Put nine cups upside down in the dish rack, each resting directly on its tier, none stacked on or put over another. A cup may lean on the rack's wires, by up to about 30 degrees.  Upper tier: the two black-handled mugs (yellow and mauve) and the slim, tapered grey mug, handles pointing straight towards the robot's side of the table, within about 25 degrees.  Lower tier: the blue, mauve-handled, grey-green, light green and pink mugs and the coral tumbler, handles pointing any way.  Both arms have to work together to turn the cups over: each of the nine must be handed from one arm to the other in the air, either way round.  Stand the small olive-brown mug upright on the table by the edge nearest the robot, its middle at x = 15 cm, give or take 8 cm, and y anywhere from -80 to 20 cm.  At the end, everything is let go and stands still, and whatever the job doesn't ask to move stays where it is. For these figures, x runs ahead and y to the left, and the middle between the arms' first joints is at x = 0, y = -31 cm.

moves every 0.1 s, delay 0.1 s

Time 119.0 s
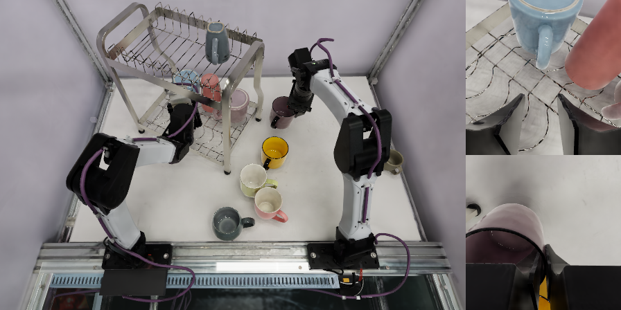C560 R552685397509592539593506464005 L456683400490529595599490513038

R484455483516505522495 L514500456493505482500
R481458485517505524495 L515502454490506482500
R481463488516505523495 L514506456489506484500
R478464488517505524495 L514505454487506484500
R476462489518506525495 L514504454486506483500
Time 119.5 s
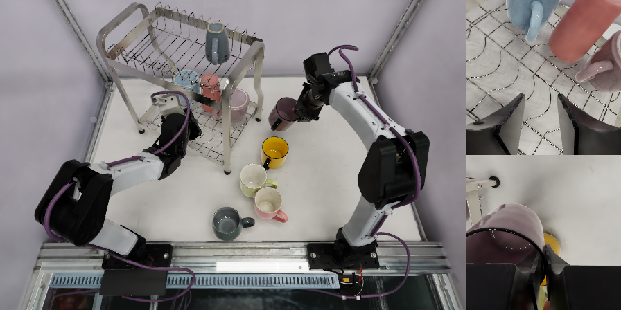C560 R550674384495588547588526461005 L460677385501533595595472509038

R477465492517505524495 L513507458485506485500
R475463491517505525495 L514503457485506485500
R473461492519505526495 L515503457484507484500
R474465493517505524495 L514506460484506486500
R472463491518504525495 L515500461484507485500
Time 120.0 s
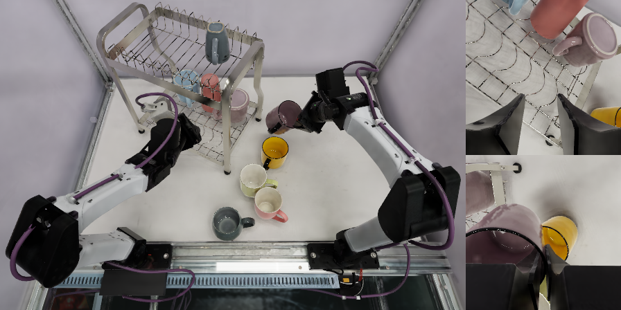C560 R547669373482579558578547459005 L464670371514539591589454506038

R468459492519504526495 L516497461483507485500
R470462494518503525495 L516496466485507487500
R470460492518503525495 L519485468486507485500
R470457493519504527495 L521478469487506483500
R472460494518504525495 L520479472487506485500
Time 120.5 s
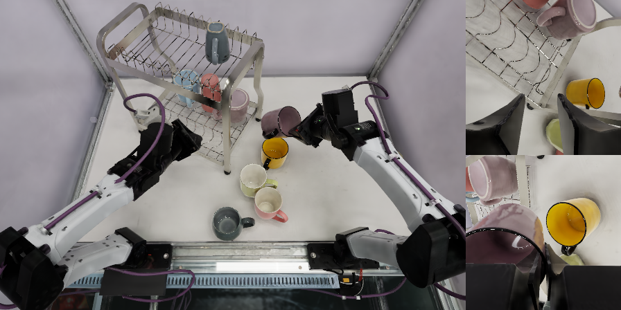C560 R541664364472568568565566461005 L468665359526547585581441507038

R471458492519504526495 L520477471487506484500
R472455493520506526495 L520476470486507484500
R475456495519506525495 L518479472487506485500
R476453493519507526495 L520475471487507484500
R477451493520508527495 L520472471487507484500
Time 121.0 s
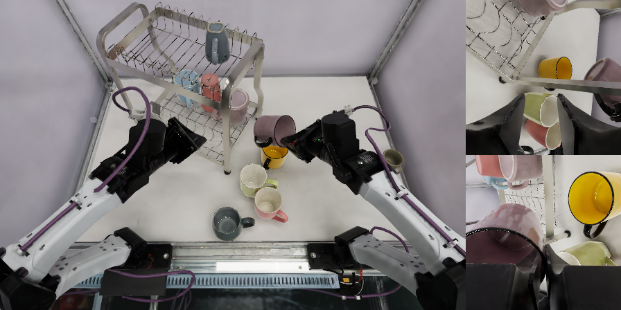C560 R534660354463553576549581468005 L473654350540548578569428509038

R479452495520508526495 L520474473487507485500
R479452491520507527495 L520471473487507484500
R479449490520508528495 L521470472487507484500
R480449490519508528495 L520471473487507485500
R479447486519507530495 L521468472487508484500
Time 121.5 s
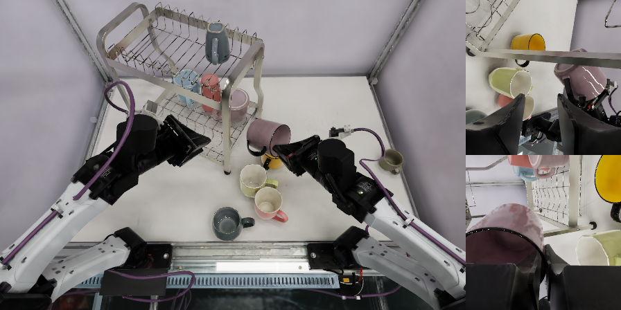C560 R526656345458535583533592478005 L479642341553547570556418513038

R480447486519507531495 L520468473487508484500
R482448486518508531495 L519469474488507485500
R489451493515507527495 L516479480490506489500
R492452496513507526495 L514482483491505490500
R493454496511506525495 L512485485492505492500
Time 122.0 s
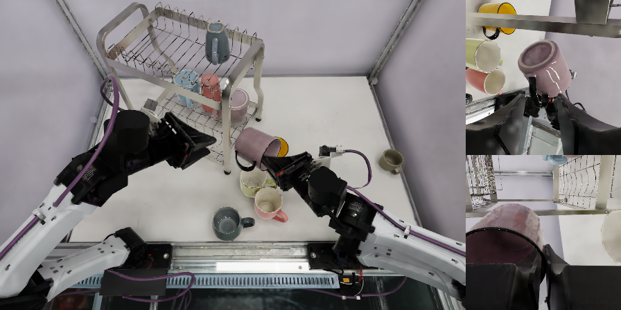C560 R518652336454517587518598490005 L484630333565543562543411517038

R492458493510505524495 L513483486492505492500
R489462490509502523495 L512482487494505492500
R492465494508503521495 L511484489494505493500
R494468497507503519495 L510489491494504494500
R495469496506503518495 L510490491495504495500
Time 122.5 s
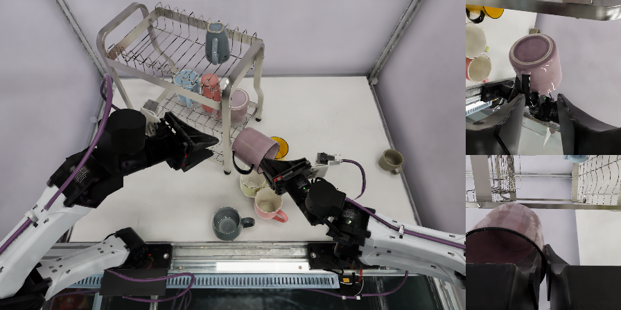C560 R515649332454506589507600497005 L486625329570541558536409520038

R495469495505502518495 L510490492495504495500
R494471494505501517495 L510489492496504496500
R494473495505501516495 L509489493496504496500
R496475497504501515495 L508492495496503497500
R497476499503500514495 L507496497496503497500
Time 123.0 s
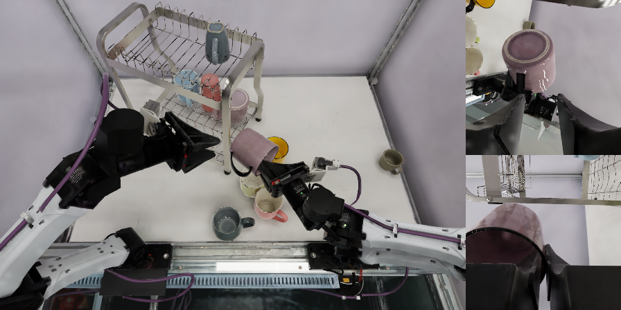C560 R513647330455500590501600500005 L487622327573539556533408521038

R498476500503500513495 L507498498496503498500
R498477499503500512495 L507499498497503499500
R498478499503500511495 L506499499497503499500
R498480499502500511495 L505499500
R498481499502499510495 L504500500
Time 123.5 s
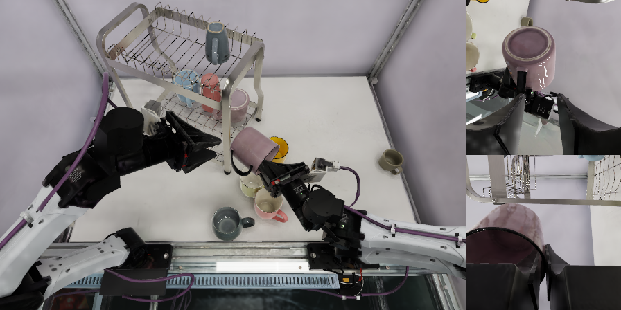C560 R513645330457498590497600501005 L488621326575539554532408523038

R498482499502499509495 L503500499
R499484499502499508495
R499487499501499506495
R500491499501499504495
R500495499
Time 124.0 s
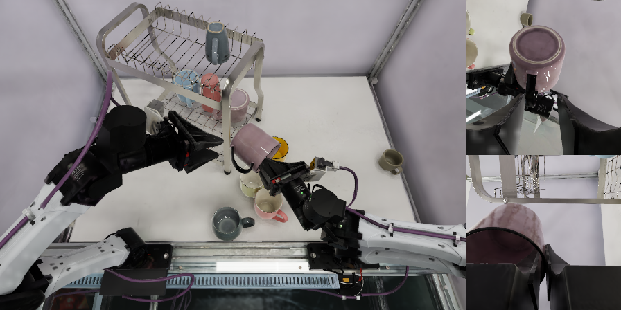C560 R513642330457493590491600503005 L489621326576540552532408524038

R500497500
hold
hold
hold
L502497501505501498506
L504494501509504495506
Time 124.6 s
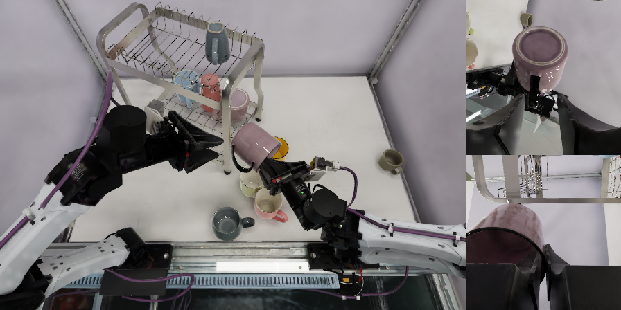C560 R513641330457492590489599503005 L489621326576540552532408524039

L504499501512505494505
L503506501514506493500
L509512501511504495500
L514510504508502497500
L518506504506500498500
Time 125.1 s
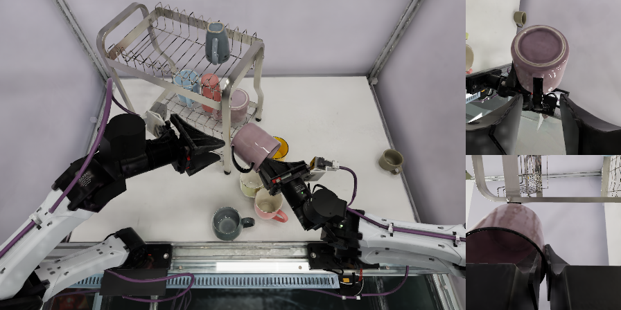C560 R512641330456492590489599503005 L491623325580532552528405515043

L517507504505500499500
L514510506503498499500
L511510506
L510510505501498500500
L510509504
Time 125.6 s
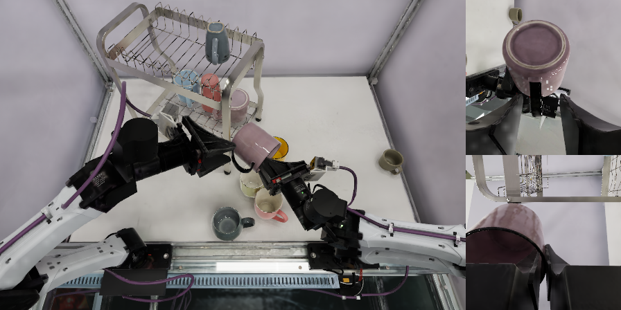C560 R512641330456492590489599503005 L496624324581529550527404511044

L509510505
L510510504
L507509504
L504509505
L501508505
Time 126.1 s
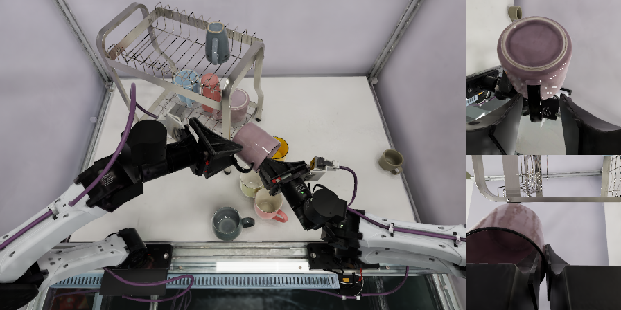C560 R512641330456492590489599503005 L500625324582529550527404511044

L501508505
L501508505
L501508504
L501507503
L500503502
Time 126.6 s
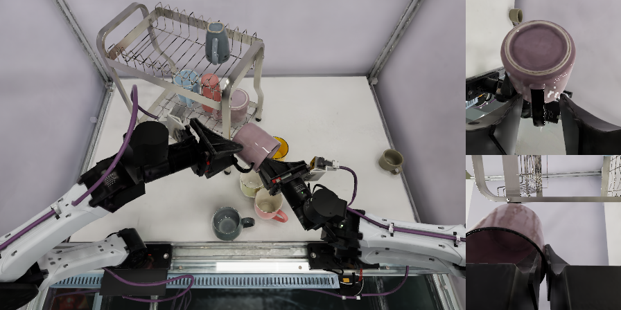C560 R512641330456492590489599503005 L500627325581529551527404511044

hold
hold
hold
hold
hold
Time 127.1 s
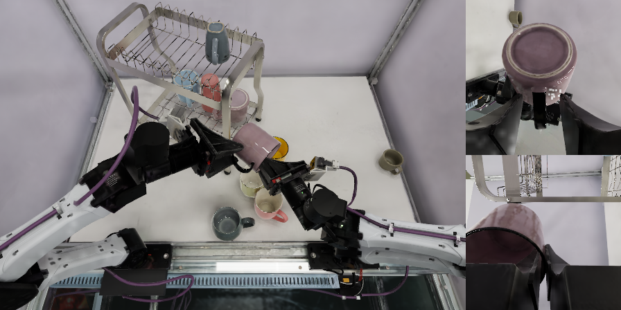C560 R512641330456492590489599503005 L500627325581528552527404511044

L500501499499501500460
L500501499500501500460
L500501499500501500468
L500500499500501500487
L500500500500501501487
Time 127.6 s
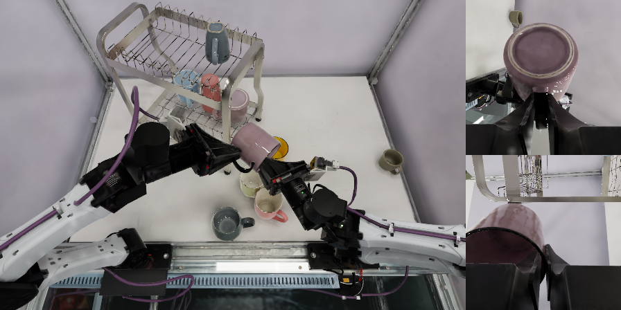C560 R512641330456492590489599503005 L500627325581529552527404511014

L500500499500501501487
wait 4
R500500500500500500535
R500500500500500500535
R500501500500500500530
R499507500 L500493499
R499508500 L500492499502500497490
R499507500 L500493499
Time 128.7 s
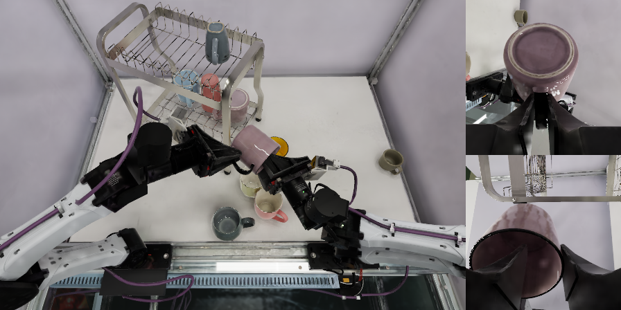C560 R513639330456491589487599504040 L500629325580531551529405512014

R500507501 L500493499
R507514499498503494500 L498496502501501498490
R515521497497505491500 L495500504500502499490
R526522487497505491500 L487499503501500503490
R534523479498504491500 L478499503502497507490
R533524479498504492500 L474499503503494510490
R520520481500499491500 L466491503506491512490
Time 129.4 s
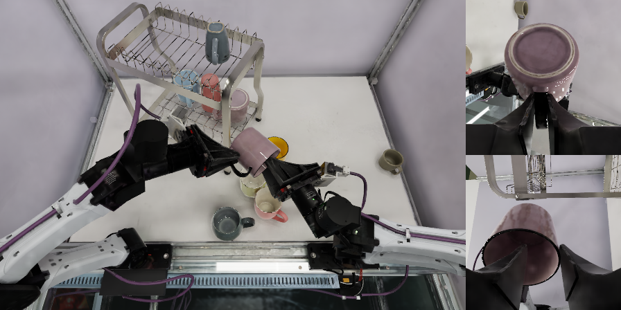C560 R519639324456491589486599503040 L498629324582532546531406511014

R505520483502495488500 L462486502508490513490
R489532486503491478500 L461474501511490512490
R482536488505489475500 L461463502514491510490
R480537490506487473500 L461461507515491509490
R479535490506486473500 L462466511514491510490
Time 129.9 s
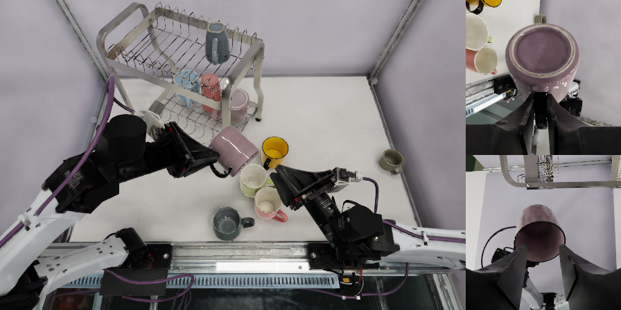C560 R522637319450488586486599505040 L486623322574541554545411506014

R480534490507485473500 L463471515513491511490
R481532488507483474500 L464473516512491512490
R481530486507482474500 L467473520512491512490
R482529485507481475500 L468474521512492512490
R482528483508480475500 L469474522513493512490
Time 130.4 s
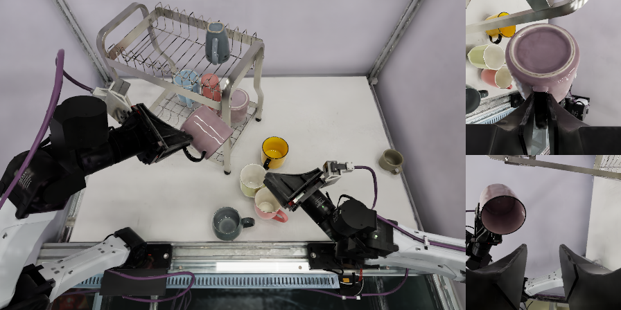C560 R518642317437493577505599512040 L473612327563541566556417498014

R482530483509480474500 L470474521513493512490
R482533482509479472500 L471472521513494512490
R482533481509478472500 L472471522513494512490
R483533482509478472500 L471471524513494512490
R484533482510478472500 L472472526513494512490
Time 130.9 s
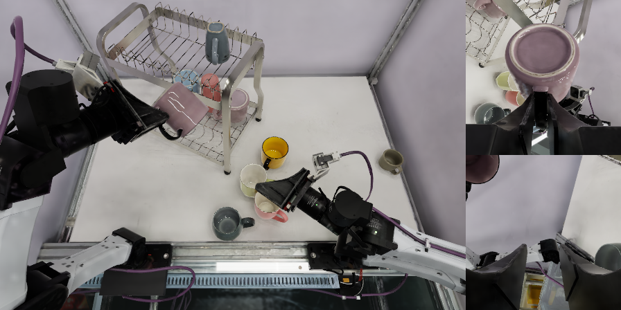C560 R512647313422502562523594525040 L461604335550541577569428494014

R485533482510478473500 L472473526513494512490
R486532482510479473500 L472473526513494512490
R487532483509479474500 L472472527514493512490
R488530484509479474500 L472471528514493512490
R489531485509479474500 L472471529514493512490
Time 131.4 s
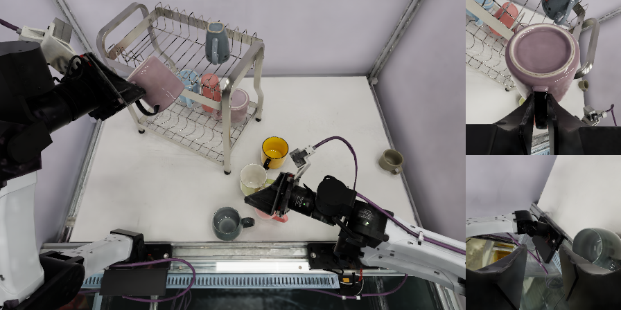C560 R506654309412519545539582542040 L450596345537537585579440492014

R490530485510480474500 L471470530515493512490
R491530484510479474500 L471471531515492512490
R492530484509479475500 L472469531515492512490
R493529483509479475500 L472465533517492512490
R494530482509479475500 L470461535519491512490
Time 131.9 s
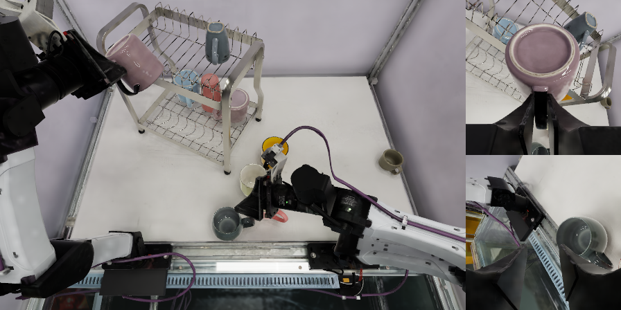C560 R500661306412539529548566558040 L441591355525534591588453493014

R495529482509478474500 L468461535519490513490
R495527482509478475500 L467460535520490513490
R496527483508479475500 L467459535520490513490
R499527484507480476500 L468460533519490512490
R503524486506484479500 L472463527518490510490
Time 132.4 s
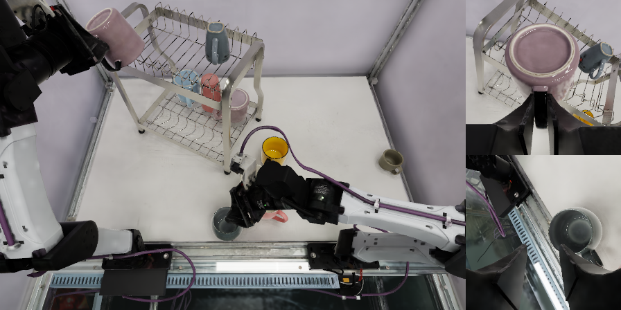C560 R493668302420558514547547574040 L431585366515526595594467494014

R503523486506483479500 L479467520515492507490
R502523485506483479500 L484472513513493504490
R502521487505485481500 L487474510511494502490
R504520489505487483500 L488476508510494501490
R507517491504489485500 L489477507510494501490
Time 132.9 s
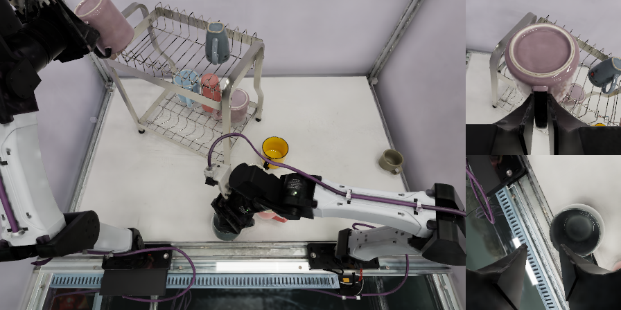C560 R489672298429571505540534585040 L427582371511521597596474495014

R506514492504491486500 L490478505510495501490
R504514492503491487500 L491478505510495500490
R505514492503492487500 L491478505509495500490
R505515493503492487500 L492480504509495500490
R507514494503493488500 L495483503507497500490
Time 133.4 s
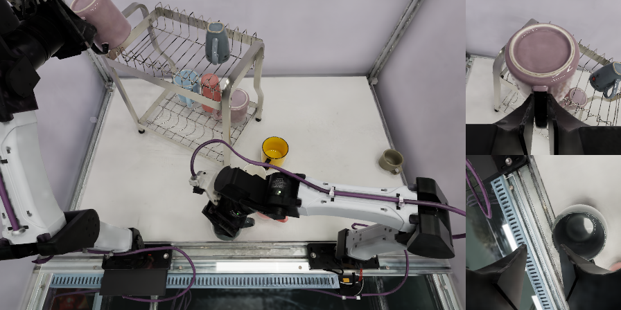C560 R486674296435576501534528590040 L426580372509518598597475496014

R509512495502495490500 L497488502505498500490
R512511496502496491500 L499493500503499499490
R512509496501497492500 L500497500
R511509496501498493500
R511509496501498493500 L501501499
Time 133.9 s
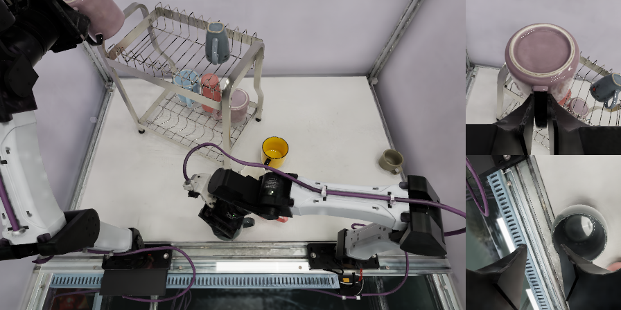C560 R485675296439579500532525591040 L425576373506512599597475497014

R510509497501498493500 L501502499
R508507498500499495500 L501502499
R505504500500499497500 L501502499
L500502499
L500502499
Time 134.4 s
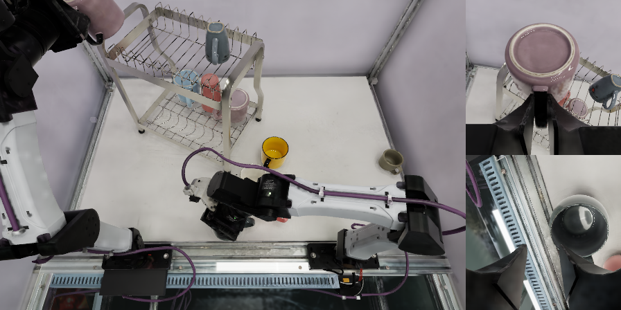C560 R488677295444583499532523592040 L425576373506512599597475497014

L500502499
R498498501 L500502499
R498498501 L500502499
R499498501 L500502499
R499498501 L500502499
L500502499
R494503501500501502500 L501503512500497503490
R489507501501501504500 L502505524501495506490
R488513500501501504500 L508511536500495508490
R489521499 L515516546499497509490
R493528496 L517523552498498509490
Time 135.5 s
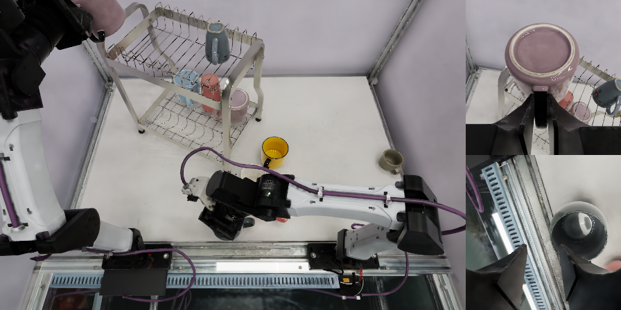C560 R486677295441581500531523592040 L426576376503512599597478500014

R496525495 L511520542498498508490
R497522496 L510519540498498508490
R498519496498501500500 L512515538499499508490
R499522496 L517514542500499508490
R500521496 L516510536501500507490
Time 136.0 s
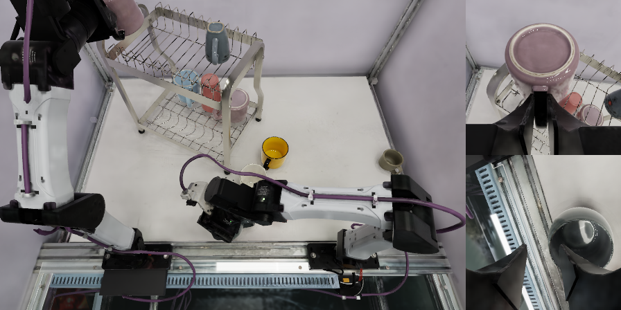C560 R484683295441581500530522593040 L432586391500518598599485502014

R501521496 L516511534501500507490
R500520496498501498500 L513510532501500508490
R500522496 L514510535502500509490
R501520496 L512507530502500507490
R502520495 L512514529500500507490
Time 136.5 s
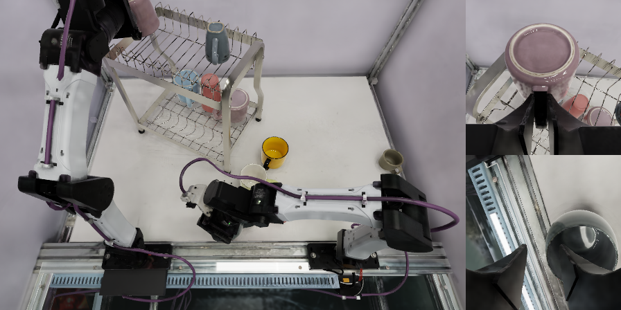C560 R483688295442581500530522593040 L437595403500524597600493502014

R502517495 L509515526499500507490
R501516495 L508513524500500507490
R502516495 L508510522501500506490
R503516495 L507510516502500505490
R503515495498502498500 L505509510503500504490
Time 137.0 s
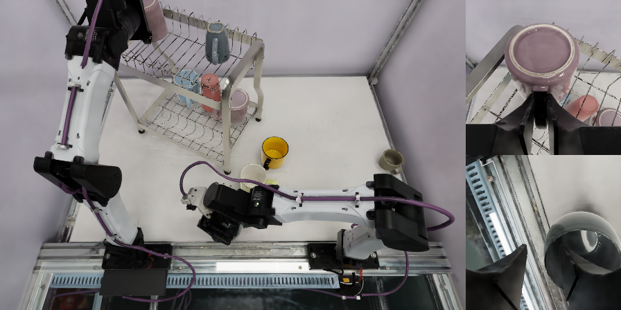C560 R483691295442581500530522593040 L440604411498529596600499502014

R503515495498502498500 L504509507503501503490
R503514495498502498500 L503509503502501502490
R503514495 L503498498504501502490
R504514496 L502497495503501501490
R504514495498501498500 L503500495
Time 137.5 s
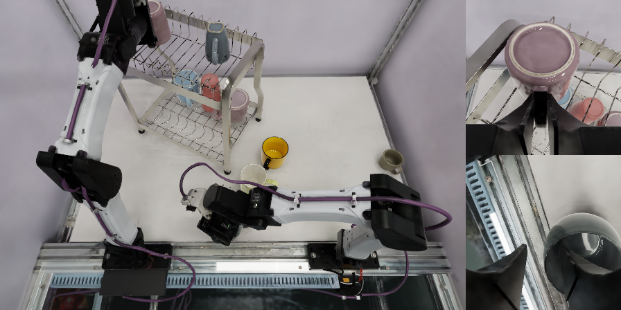C560 R483693295442581500530522593040 L441610415498529596600500502013

R505514495498501498500 L503502496
R504513496498501498500 L503503496
R505512495 L503502496
R504511495 L503502497
R505510496 L503502497
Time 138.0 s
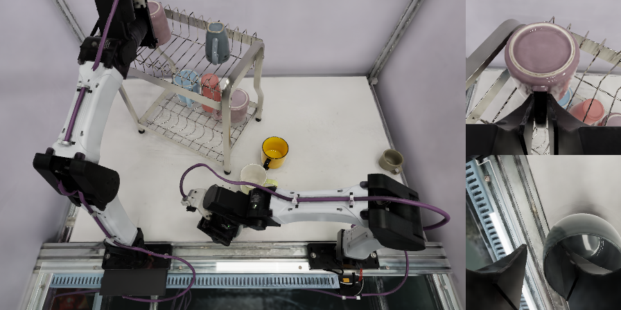C560 R483694295442582500530522593040 L440610414498527596600500503013

R505511496 L503501497
R504509496 L503501497
R502506497 L503501497
R500502498 L503501497
R499500500 L503501497
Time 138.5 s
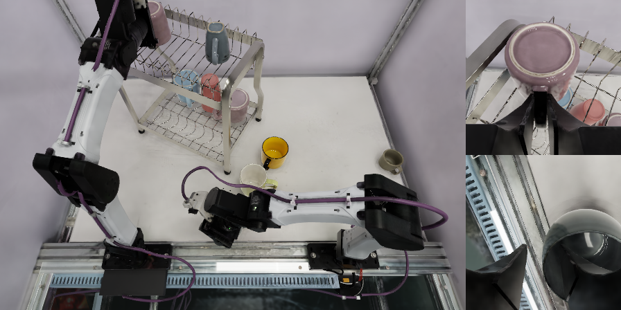C560 R484696294444583499531523592040 L441610414498527596600501502013

L502501497
L502501498
L501501498
hold
hold
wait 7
